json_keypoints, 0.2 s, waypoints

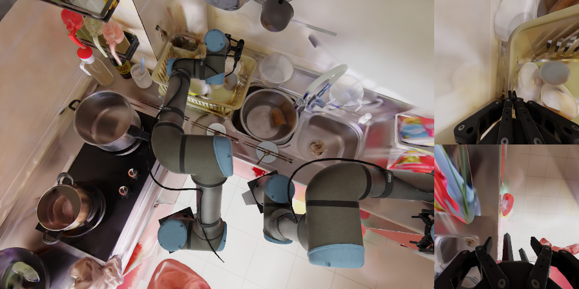R -331 -618 224, 0 4 -100, -76 65 3, 88. L 680 -291 185, 35 -36 -86, -66 55 -51, 4. Camera 27 32 1171, 24 -10 -97, -38 -92 0
{"right": {"points": [-331.0, -622.8, 344.3, -290.5, -652.8, 222.8, -372.2, -582.8, 226.0]}, "left": {"points": [637.7, -247.1, 288.4, 672.3, -284.2, 179.0, 688.0, -297.2, 191.0]}}

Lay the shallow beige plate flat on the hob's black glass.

{"right": {"points": [-330.6, -622.2, 343.9, -290.2, -652.3, 222.4, -371.5, -581.9, 225.6]}, "left": {"points": [637.8, -247.0, 308.4, 673.4, -285.1, 199.9, 687.0, -296.4, 210.2]}}
